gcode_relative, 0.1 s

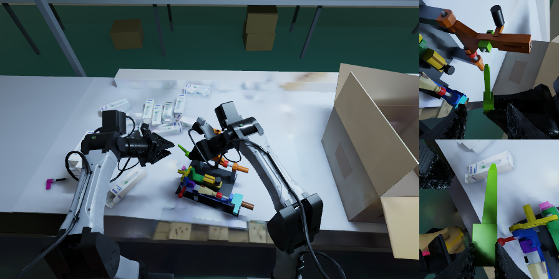R 352 68 274, 2 76 -65, 69 -48 -54, 17. L 361 148 299, 41 -72 -55, 34 -44 83, 34. Camera -53 -8 872, 62 3 -78, 4 -100 -1

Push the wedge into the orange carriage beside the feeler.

T1 G91 G1 X0.0 Y0.0 Z0.0 A0.0 B0.0 C0.0 S0.0
T2 G91 G1 X1.4 Y-4.8 Z-3.6 A-0.2 B0.4 C0.5 S33.6
